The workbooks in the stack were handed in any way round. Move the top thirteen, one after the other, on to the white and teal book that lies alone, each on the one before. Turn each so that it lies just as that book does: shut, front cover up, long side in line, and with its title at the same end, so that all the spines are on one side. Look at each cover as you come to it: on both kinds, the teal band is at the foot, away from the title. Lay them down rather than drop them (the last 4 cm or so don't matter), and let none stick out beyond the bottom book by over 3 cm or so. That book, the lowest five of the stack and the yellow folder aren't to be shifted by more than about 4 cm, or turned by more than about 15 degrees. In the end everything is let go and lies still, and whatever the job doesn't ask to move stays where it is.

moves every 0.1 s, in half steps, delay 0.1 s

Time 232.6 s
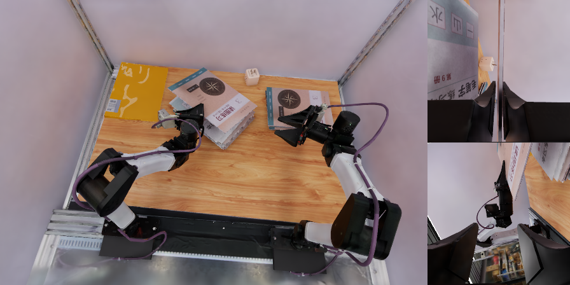C566 R555668343417517554503597474059 L488684371496519598513403520005

L507506514502496504495
L504502506
L504492502
L504486502
L502488502
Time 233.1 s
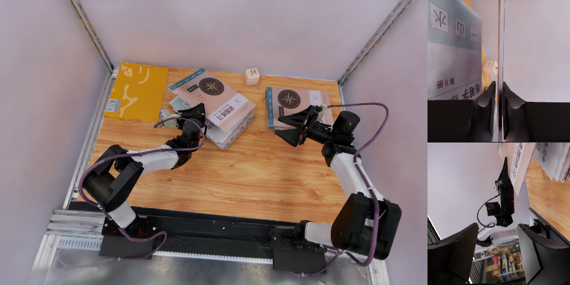C566 R555668343417517554503597474059 L488686373494519598516403520005

L502492502
hold
hold
hold
hold
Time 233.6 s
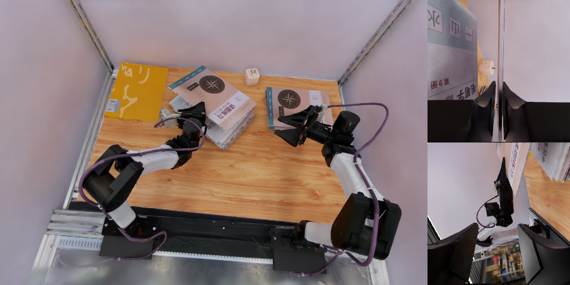C566 R555668343417517554503597474059 L489685373494518598514403519005

hold
L494528510494502504495
L491550520488502509495
L493570520486502511495
L497578516485502513495
L494576506486502511495
L494568500488502509495
L492556498486502511514
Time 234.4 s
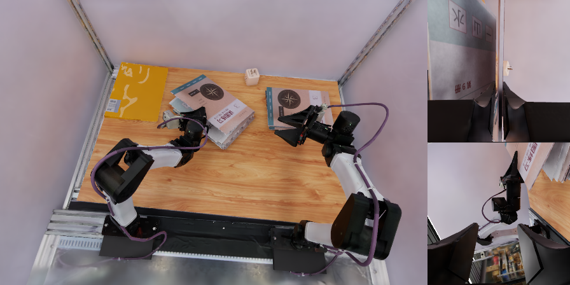C566 R555668343417517554503596474059 L489697375494525597520405525005

L488556497481502515513
L488562495473502523526
L488566497467502527515
L484562491461500532522
L477558483459500534513
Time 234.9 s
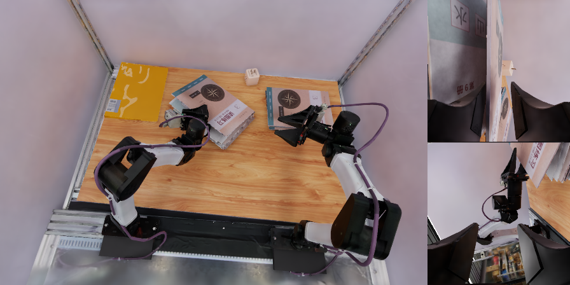C566 R555668343417517554503596474059 L490698376493529596523407529035

L460560462463500530509
L443556444471500525500
L429538425477500519500
L418526414483500515500
L420494415494500506500
